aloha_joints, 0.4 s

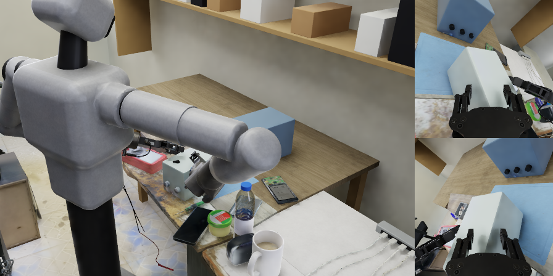R joints 12 91 -75 -133 95 -34 0, 316 -181 120, 79 50 -34, 20 -75 -63, 47. L joints -9 41 63 -125 -69 2 25, 323 -75 121, 61 -73 -31, -47 -65 60, 57. Camera -657 -843 831, 74 49 -47, 56 -83 1
[-0.161, 0.721, 1.092, -2.181, -1.206, 0.028, 0.438, 0.79, 0.206, 1.584, -1.312, -2.313, 1.660, -0.585, -0.007, 0.65]

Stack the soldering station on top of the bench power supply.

[-0.157, 0.681, 1.123, -2.153, -1.161, 0.020, 0.448, 0.77, 0.202, 1.533, -1.320, -2.300, 1.619, -0.586, -0.050, 0.64]
